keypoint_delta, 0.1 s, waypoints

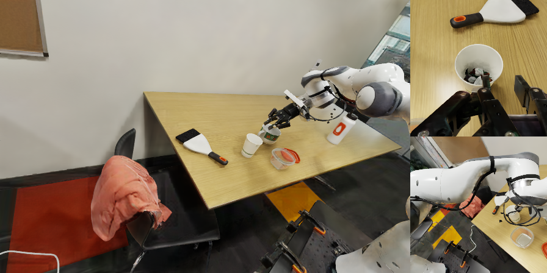R 491 493 929, -69 67 -27, -39 -3 92, 35. Camera 671, 17 57 81, 96 -28 0

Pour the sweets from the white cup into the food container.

R482529491464471510482481525
